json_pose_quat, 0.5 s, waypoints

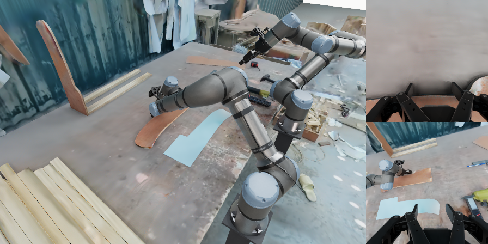R 351 -272 371, 59 12 -80, -6 -98 -19, 67. L 772 18 3, 42 2 -91, 4 -100 0, 88. Camera -11 869 872, 43 -64 -64, -82 -57 2
{"right": {"position": [0.351, -0.272, 0.371], "rotation": [0.083, -0.947, 0.058, -0.306], "gripper": 0.067}, "left": {"position": [0.772, 0.018, 0.003], "rotation": [0.004, -0.977, -0.018, -0.214], "gripper": 0.088}}

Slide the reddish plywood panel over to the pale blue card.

{"right": {"position": [0.305, -0.125, 0.284], "rotation": [0.189, -0.901, 0.153, -0.358], "gripper": 0.060}, "left": {"position": [0.678, 0.019, 0.007], "rotation": [-0.002, -0.977, 0.012, -0.213]}}
